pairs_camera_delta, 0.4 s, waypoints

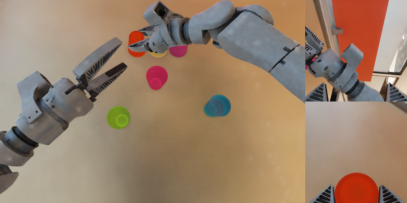R -61 -229 628, -65 -17 74, 47 -86 22, 62. L -80 -104 394, 68 -69 26, 3 -33 -95, 85. Camera 626, 4 -23 -97

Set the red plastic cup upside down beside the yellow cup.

R: position x=+0 y=+1 z=+2 rotation rx=-0.3 ry=-0.1 rz=+0.0 grip=+11 | L: position x=+0 y=+0 z=+0 grip=-1
